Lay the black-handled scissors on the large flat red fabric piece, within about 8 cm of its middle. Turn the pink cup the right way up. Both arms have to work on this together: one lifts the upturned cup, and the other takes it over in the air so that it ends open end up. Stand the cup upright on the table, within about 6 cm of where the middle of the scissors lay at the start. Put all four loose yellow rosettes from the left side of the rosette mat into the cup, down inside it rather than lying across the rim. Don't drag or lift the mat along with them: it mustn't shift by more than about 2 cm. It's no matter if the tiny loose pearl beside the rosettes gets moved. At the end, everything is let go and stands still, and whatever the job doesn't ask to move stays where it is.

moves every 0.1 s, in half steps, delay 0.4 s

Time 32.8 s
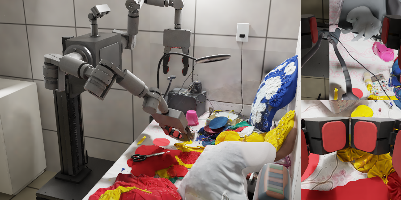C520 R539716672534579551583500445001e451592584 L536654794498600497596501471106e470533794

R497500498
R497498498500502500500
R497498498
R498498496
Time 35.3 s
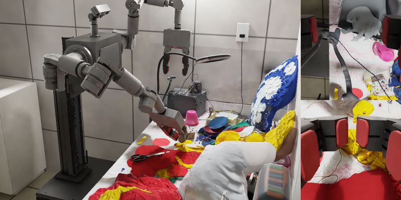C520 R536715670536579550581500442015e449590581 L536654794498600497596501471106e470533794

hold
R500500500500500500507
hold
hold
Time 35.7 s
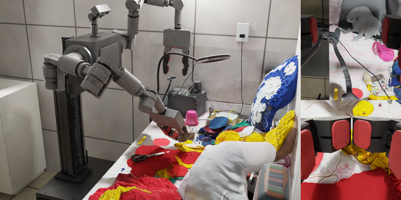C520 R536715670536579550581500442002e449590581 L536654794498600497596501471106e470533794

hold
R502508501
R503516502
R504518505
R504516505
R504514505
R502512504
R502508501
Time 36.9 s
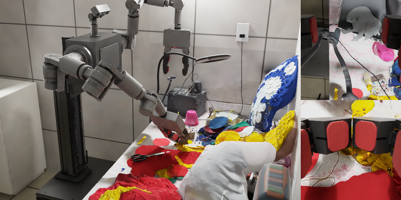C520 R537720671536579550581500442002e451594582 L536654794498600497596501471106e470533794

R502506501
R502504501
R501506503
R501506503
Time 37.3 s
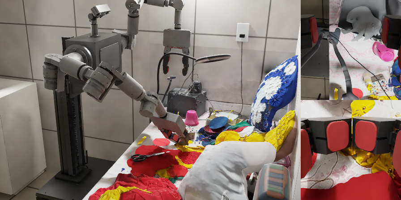C520 R538721671536579550581500442002e451595583 L536654794498600497596501471106e470533794

R499506502
R500506500
R500506500
R499504502
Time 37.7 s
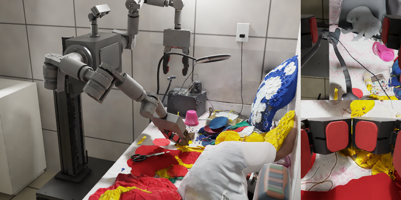C520 R538722672536579550581500442001e452596583 L536654794498600497596501471106e470533794

R500504500
R500506500
R500506500
R500506500
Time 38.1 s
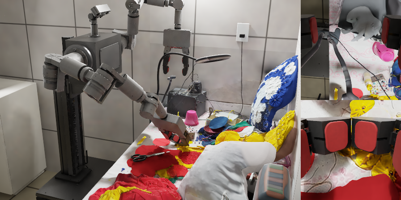C520 R539723672536579550581500442001e452597583 L536654794498600497596501471106e470533794

R499506502500500500507
R499506502
R499508502
R498506499
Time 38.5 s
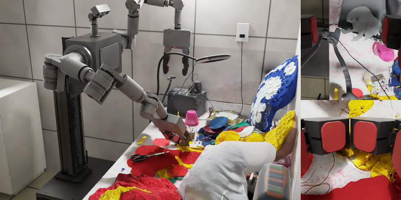C520 R539723672537578550581499442001e452597583 L536654794498600497596501471106e470533794

R498504499
hold
hold
hold
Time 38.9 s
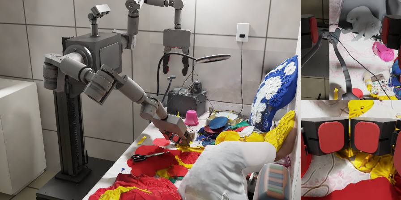C520 R540724672537578550581499441000e452598584 L536654794498600497596501471106e470533794

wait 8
R497490498
R497478498
R497474498
R497474501
R500470500
R498470499
R498470499
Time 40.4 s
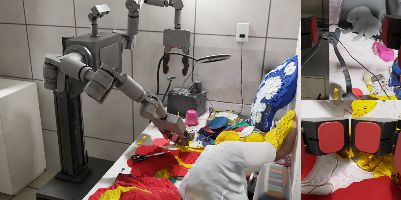C520 R538723673536579550581500442000e452596584 L536654794498600497596501471106e470533794

R501484498
R501496498
R500500500500500500514
R500500500500500500512
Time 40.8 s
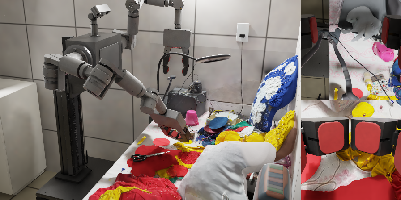C520 R538717673536579550582500442000e451592583 L536654794498600497596501471106e470533794

R500500500500500500509
hold
R500500500500500500509
R500500500500500500495
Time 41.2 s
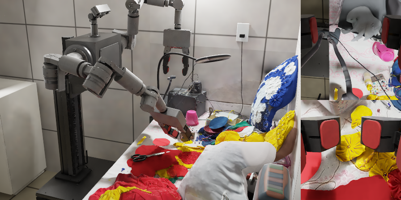C520 R538715672536579550581499442011e451590583 L536654794498600497596501471106e470533794

hold
hold
hold
hold
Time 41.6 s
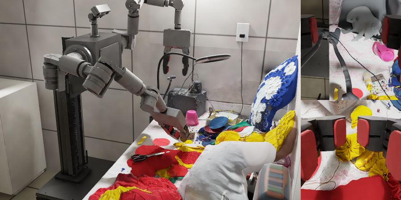C520 R538715672536579550581499442015e451590583 L536654794498600497596501471106e470533794

R500500500500500500505
R500500500500500500507
R500500500500500500509
R500500500500500500509
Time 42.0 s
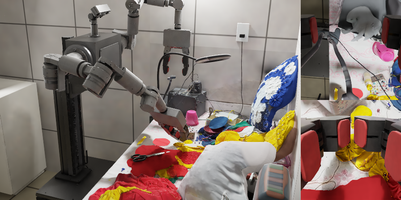C520 R538715672536579550581499442006e451590583 L536654794498600497596501471106e470533794

R500500500500500500509
R500500500500500500495
R500500500500500500494
R500500500500500500496
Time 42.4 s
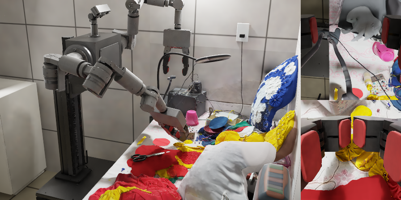C520 R538715672536579550581499442012e451590583 L536654794498600497596501471106e470533794

hold
hold
R500500500500500500507
hold
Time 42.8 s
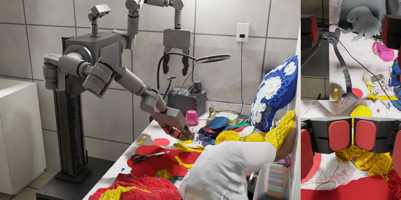C520 R538715672536579550581499442002e451590583 L536654794498600497596501471106e470533794

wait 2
R500506500
R499512497
R497514498
R498514499
R499512497
R499510497
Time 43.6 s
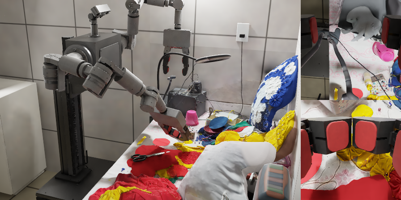C520 R538716672536579550582500442002e451591583 L536654794498600497596501471106e470533794

R500508500
R500508500
R500508500
R500508500
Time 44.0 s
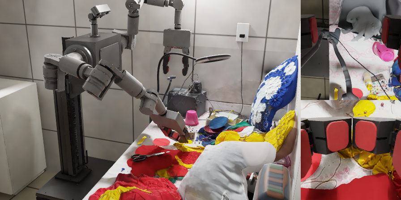C520 R537718672536579550581500442002e451593583 L536654794498600497596501471106e470533794

R500504500
R502504501
R501504503
R499506502
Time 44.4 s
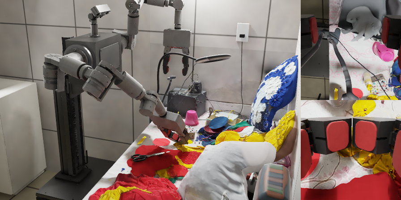C520 R537720672536579550581500442002e451594583 L536654794498600497596501471106e470533794

R500504500
R502504501
R502504501
R500506500
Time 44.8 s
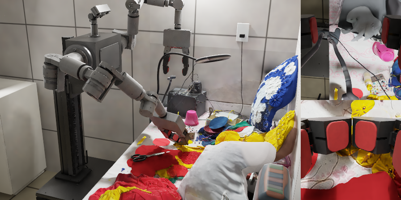C520 R538721671536579550581500442002e451595583 L536654794498600497596501471106e470533794

R499506502
R501504503
R500506500
R500506500
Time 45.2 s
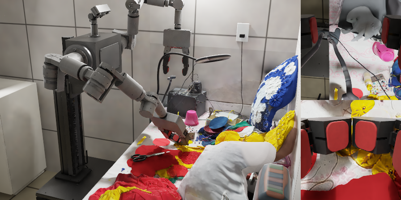C520 R538722672536579550581500442002e451596583 L536654794498600497596501471106e470533794

R499506502
hold
hold
hold
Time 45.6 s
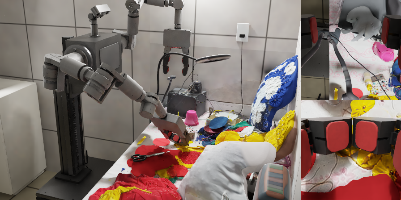C520 R538722672536579550581500442001e452596583 L536654794498600497596501471106e470533794

hold
hold
hold
R500504500
R500504500
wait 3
R496502502500506500500
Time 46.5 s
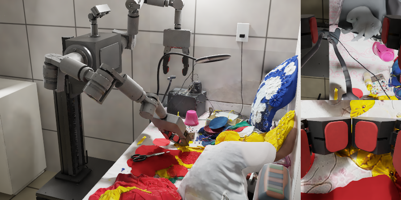C520 R539723672537578550581499442001e452597583 L536654794498600497596501471106e470533794

R494502506500510500500
R496502507500510500500
R496502507500510500507
R493502508500510500500
R493502508500510500500
R495502509499510502500
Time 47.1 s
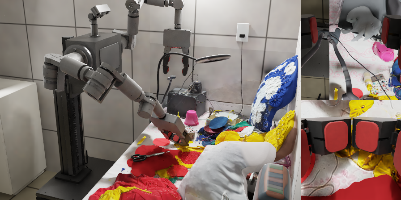C520 R539723672539578548578499438001e452596584 L536654794498600497596501471106e470533794

R495502509501510503500
R495502509502508501500
R494504506500508500500
R497502505500510500500
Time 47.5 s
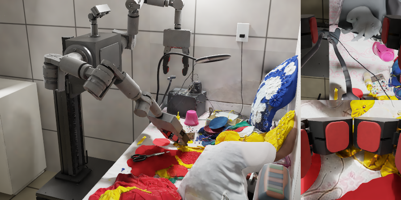C520 R538723674543578545574498433001e452593585 L536654794498600497596501471106e470533794

R496500507500510500500
R495500509500510500500
R495502509500510500500
R496502507500510500500
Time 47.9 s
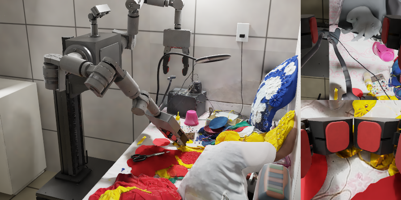C520 R537724675545578543569499428001e453591588 L536654794498600497596501471106e470533794

R496502507500510500500
R495500509500508500500
R496500507499508502500
R496502507501510503500
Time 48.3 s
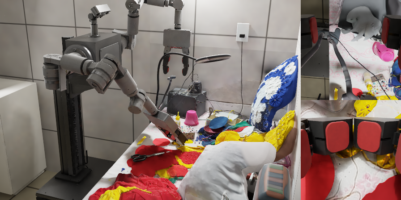C520 R537723677549578539564499423001e455589592 L536654794498600497596501471106e470533794

R495502509502510501500
R494500510500510500500
R494502510500510500500
R494502513500510500500
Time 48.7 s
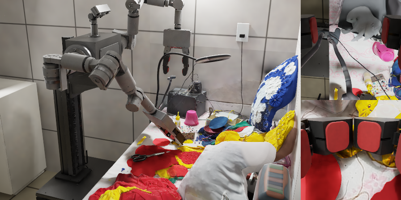C520 R536723678551578536559499419001e456587597 L536654794498600497596501471106e470533794

R496502511500508500500
R495502509
R496502507500504500500
R496500507502506501500
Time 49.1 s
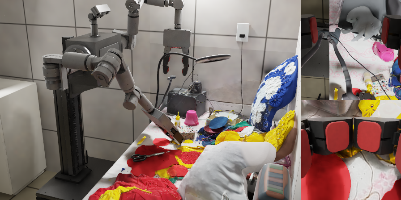C520 R535724680553578532553499415001e457585601 L536654794498600497596501471106e470533794

R495502509501506503500
R496502507499506502500
R496502507
R496502507500504500500
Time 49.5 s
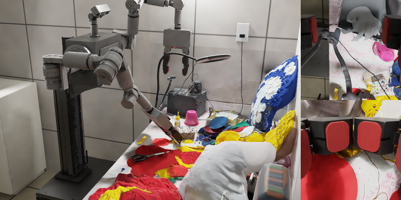C520 R535724682555578530549499413001e458584606 L536654794498600497596501471106e470533794

R497500505
R496500507502504501500
R497502505
R497502505
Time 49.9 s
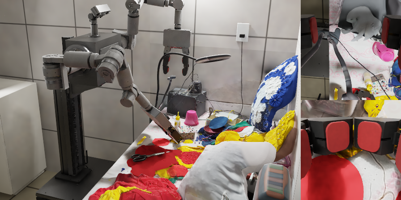C520 R534724683556578528546499411001e459584609 L536654794498600497596501471106e470533794

R497502505500504500500
R497502505
R497502505
R497502505500504500500
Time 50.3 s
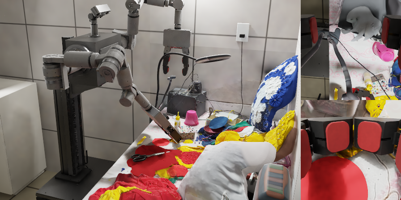C520 R534724684556578527545499410001e459584611 L536654794498600497596501471106e470533794

R496500507
R497500505
R496502502
hold
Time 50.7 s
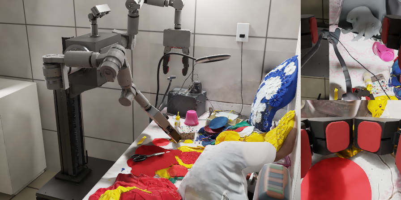C520 R534724685557578526543499410001e460583613 L536654794498600497596501471106e470533794

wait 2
R496502511
R491502523
R491502518
R492502516
R491502523
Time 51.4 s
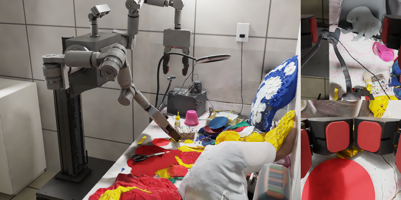C520 R534724686557578525542499409001e460583615 L536654794498600497596501471106e470533794

R490502529501498503500
R490502529
R488502528500496500500e503510507
R486502527e505514503
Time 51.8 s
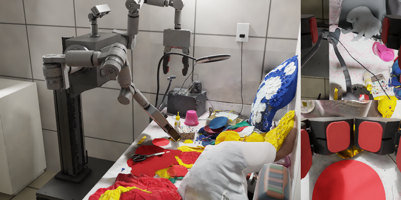C520 R532724690557578525542499409001e460583619 L536654794498600497596501471106e470533794

R484502526
R484502526502496501500
R483502525
R481502524499494502500
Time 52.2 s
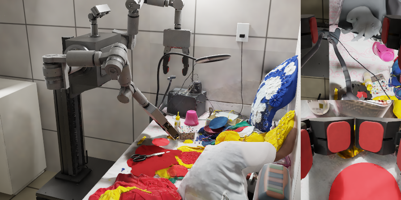C520 R531724696557578526543499410001e461584622 L536654794498600497596501471106e470533794

R479502523
R476502521500494500500e503516490
R476502521500494500500e506520483
R477502519502494501500
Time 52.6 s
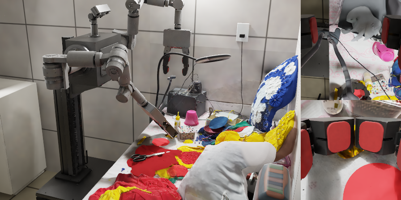C520 R527724701556578528546499411001e461586623 L536654794498600497596501471106e470533794

R478502517502494501500
R477502519500494500500
R477502519499494502500
R474502519499494502500
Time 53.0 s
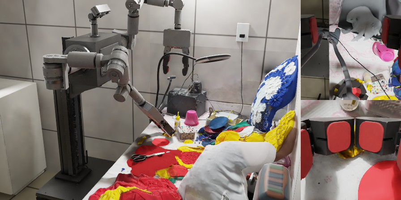C520 R524724705555578530550499413001e462587623 L536654794498600497596501471106e470533794

R475502518500494500500e503516488
R474502517502492501500e504520481
R474502517502492501500
R475502515500494500500
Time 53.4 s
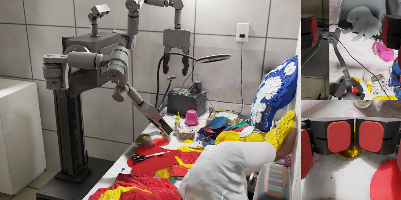C520 R519724709553578532553499416001e462588623 L536654794498600497596501471106e470533794

R476502513499494502500
R475502515501492503500e502512489
R475502515500492500500e504518486
R471502517500494500500
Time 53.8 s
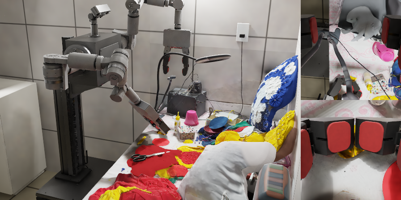C520 R514724713552578536558499419001e462590622 L536654794498600497596501471106e470533794

R474502517500494500500
R475502518502492501500
R476502516501492503500
R475502518499494502500
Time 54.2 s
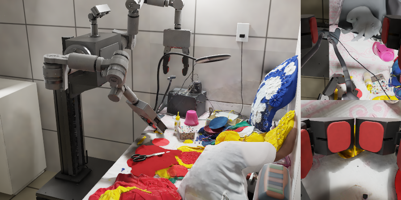C520 R510724715550578538562499422001e462592621 L536654794498600497596501471106e470533794

R477502519500494500500e503516499
R476502521500492500500e503520495
R474502519502494501500
R477502519502494501500
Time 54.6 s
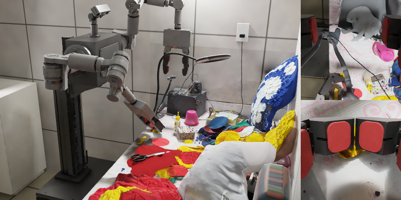C520 R505724719547578541566499425001e463592621 L536654794498600497596501471106e470533794

R477502519499494502500
R478502517499494502500
R485490510e500502496
R495478501e498494487
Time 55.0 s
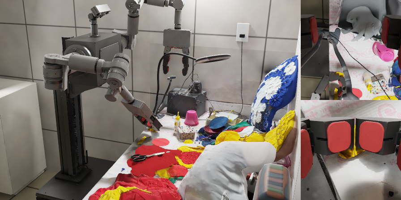C520 R501724723546578543570499428001e463595622 L536654794498600497596501471106e470533794

R498472499
R500470500
R500472500
R503474499
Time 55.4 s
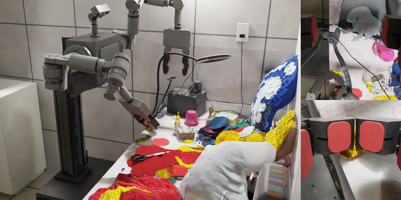C520 R496723726542579545573500431001e463594623 L536654794498600497596501471106e470533794

R503472499
R500470500
R500474500
R500486500e500496493
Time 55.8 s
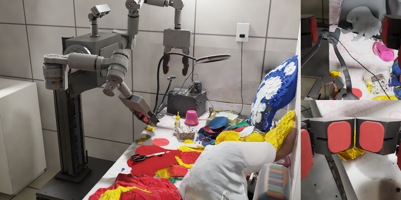C520 R496717726543579544572500431001e462589622 L536654794498600497596501471106e470533794

Re501506494
R501502498500500500514
R501500498500500500512
R500500500500500500509
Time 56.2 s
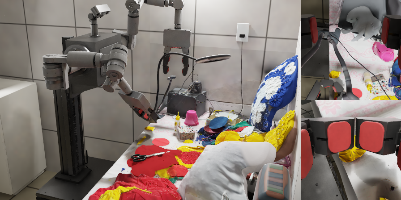C520 R496712726543579544572500431001e461584621 L536654794498600497596501471106e470533794

R500500500500500500508
R500500500500500500509
R500500500500500500510
R499500502500500500495
